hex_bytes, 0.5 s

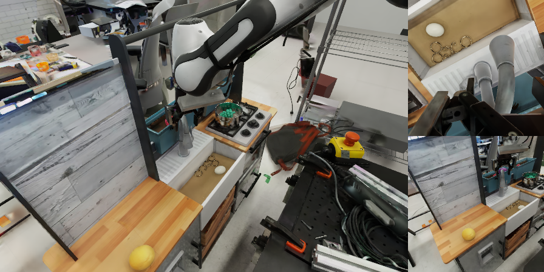R -63 491 626, -8 100 4, -88 -5 -47, 72. Camera 686, 0 65 76, 100 0 0

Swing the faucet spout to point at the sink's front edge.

7FE7FF8048167FE7FB2F0
